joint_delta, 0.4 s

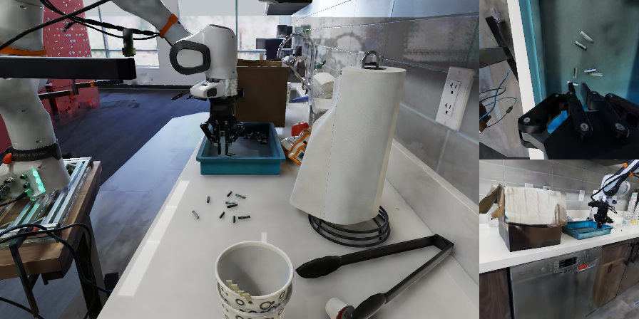R joints 0 14 -14 -124 4 138 91, 545 -136 51, -1 0 -100, 95 -32 -1, 18. Camera 383 -968 380, 23 89 -39, 97 -25 0

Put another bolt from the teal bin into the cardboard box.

R494498508493501510497499
